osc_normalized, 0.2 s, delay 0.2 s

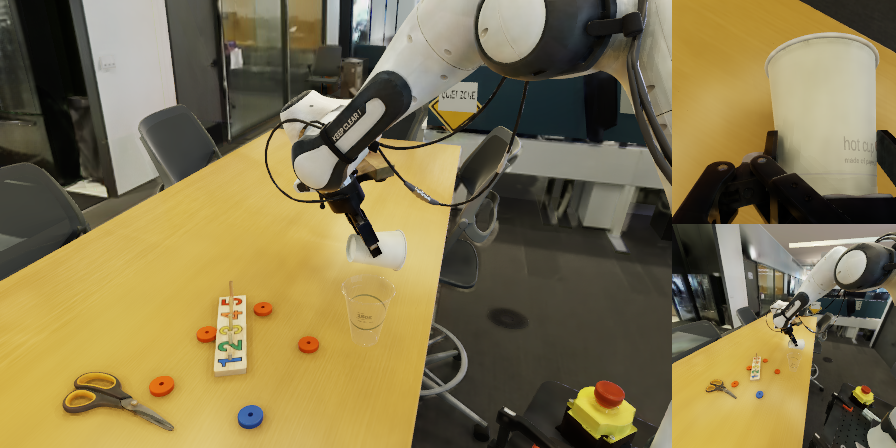R 592 -227 100, -27 -39 -88, -83 56 0, 71. Camera 90 485 555, 58 -69 -43, -75 -66 3

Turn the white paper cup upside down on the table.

[0.016, 0.028, 0.023, 0.185, -0.125, -0.001, -0.61]
